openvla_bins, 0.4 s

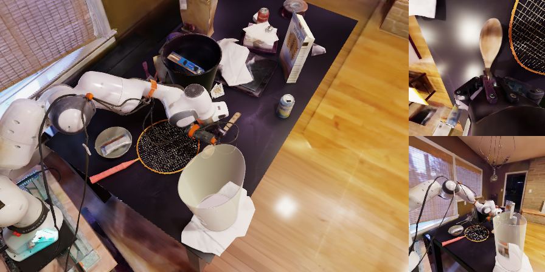R 60 7 1300, 29 49 82, -80 -35 49, 14. Camera 1174, 0 -53 -85

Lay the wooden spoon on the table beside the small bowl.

91 125 125 127 141 148 1
